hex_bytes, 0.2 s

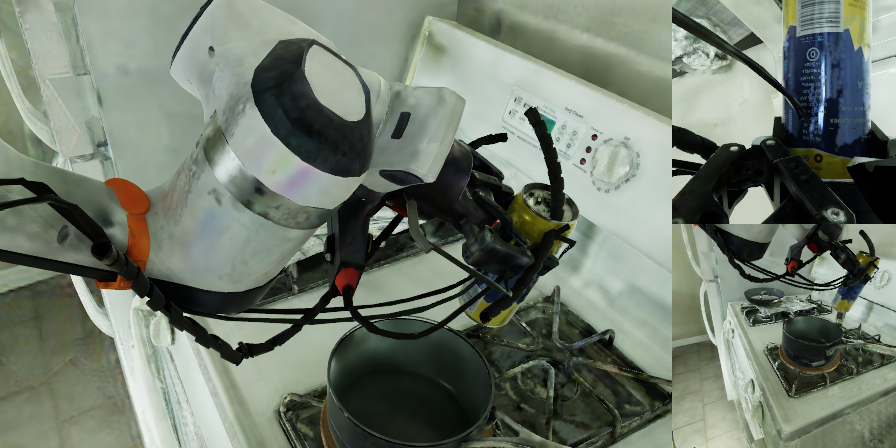R 182 330 437, 81 58 8, -1 -12 99, 57. Camera 594, 0 58 81, 100 0 0

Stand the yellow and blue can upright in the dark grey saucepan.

876799726802722782CF1
